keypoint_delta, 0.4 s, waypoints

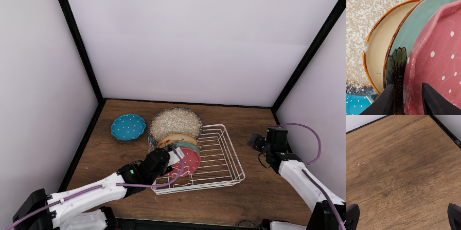R 437 706 475, 27 63 73, 88 14 -45, 88. L -7 677 396, 35 50 79, 57 55 -61, 27. Camera 859, 2 74 67, 100 -2 0

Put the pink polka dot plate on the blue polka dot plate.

R500500500500500500500500500 L502504506501495502512506492
